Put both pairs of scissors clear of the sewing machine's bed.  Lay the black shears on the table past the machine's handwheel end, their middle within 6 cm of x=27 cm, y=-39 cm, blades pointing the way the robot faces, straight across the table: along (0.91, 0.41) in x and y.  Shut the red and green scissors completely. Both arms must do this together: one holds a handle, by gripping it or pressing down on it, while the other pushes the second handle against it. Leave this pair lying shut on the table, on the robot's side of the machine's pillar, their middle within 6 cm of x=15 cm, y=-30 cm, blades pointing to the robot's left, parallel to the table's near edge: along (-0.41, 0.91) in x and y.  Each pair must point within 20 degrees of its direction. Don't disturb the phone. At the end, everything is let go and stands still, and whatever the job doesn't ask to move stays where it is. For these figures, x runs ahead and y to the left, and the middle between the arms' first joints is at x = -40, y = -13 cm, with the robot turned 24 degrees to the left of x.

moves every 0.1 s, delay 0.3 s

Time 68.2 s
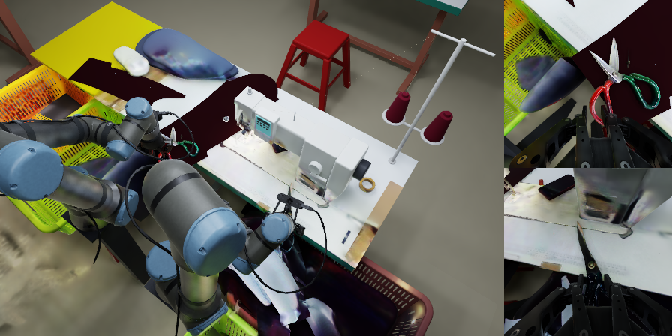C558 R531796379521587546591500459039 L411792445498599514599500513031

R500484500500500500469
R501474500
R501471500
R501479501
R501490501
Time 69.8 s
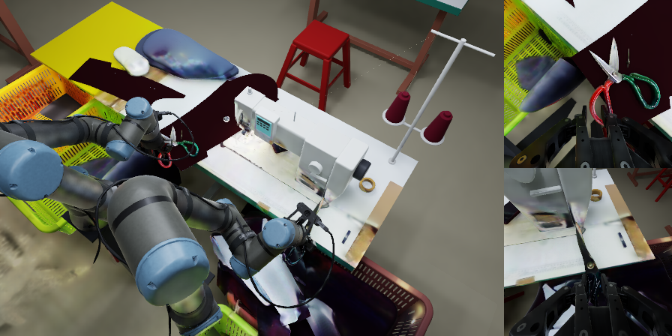C558 R546787363538587532565500424032 L411792445498599514599500513031

R500500500500500500477
R457504474499498501484
R499498504500497500490
hold
hold
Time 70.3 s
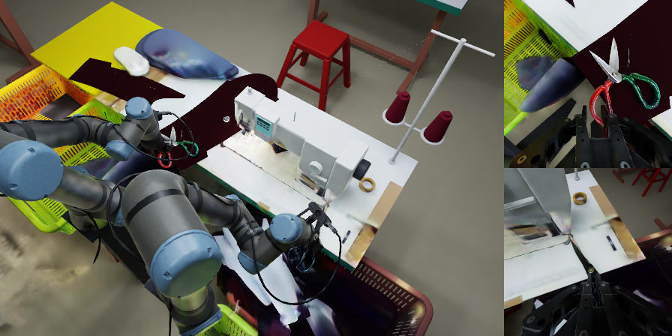C558 R552787363540587529558500418011 L411792445498599514599500513031

hold
hold
R496500493500494499528
R493500486500488499528
R491500480501483499540
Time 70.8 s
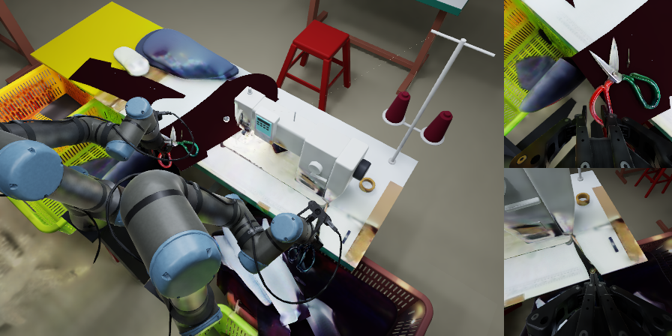C558 R551787364539587530560500420001 L411792445498599514599500513031

R491500481501483500540
R494500488500489500532
R497500495500495500520
R500499500500500500509
hold
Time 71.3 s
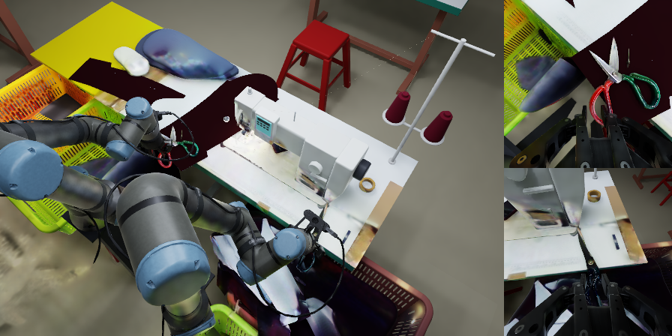C558 R548787358533587537574500433042 L411792445498599514599500513031

hold
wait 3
R504508503
R507516506
R509521508
R507520508
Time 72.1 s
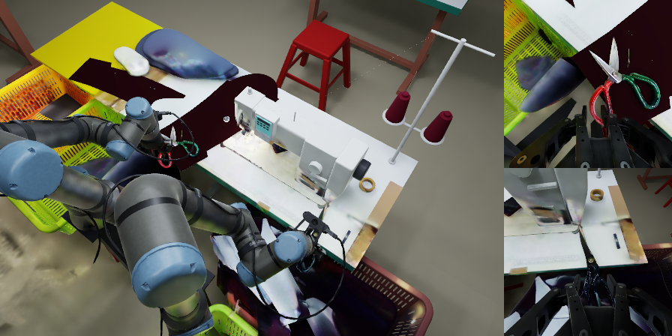C558 R548787357533587538576500435057 L411792445498599514599500513031

R506516507
R504513505
R503507503500500500489
R501504501500500500489
R501501501500500500460
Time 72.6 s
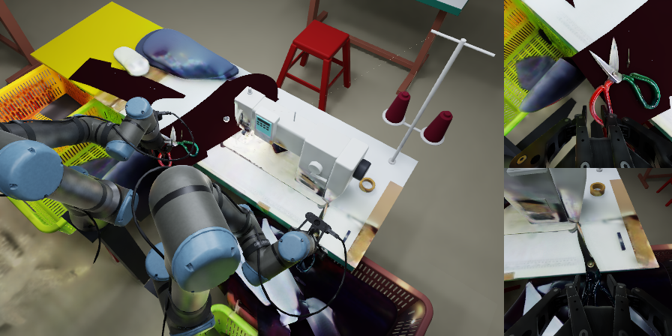C558 R551795360533587538576500435057 L411792445498599514599500513031

R500501500500500500460
R500501500500500500460
R500501500500500500469
R500493500500500500469
R499485500500500500469
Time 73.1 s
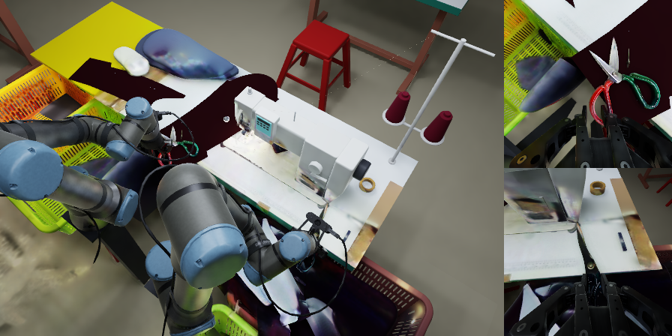C558 R552796361533586538576500435032 L411792445498599514599500513031

R500475500
R501471501
R501479501
R501490500
hold
